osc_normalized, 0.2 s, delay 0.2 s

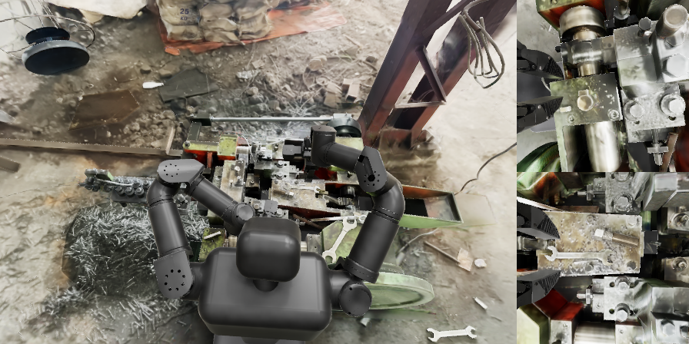R 526 -165 86, 0 0 -100, 100 0 0, 45. L 207 9 28, 1 0 -100, -17 -99 0, 27. Camera -179 20 1173, 55 2 -84, 6 -100 1

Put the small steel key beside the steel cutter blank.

[0.000, 0.000, 0.000, 0.000, 0.000, 0.000, 0.02, -0.017, -0.064, -0.005, -0.005, -0.003, 0.059, 0.42]
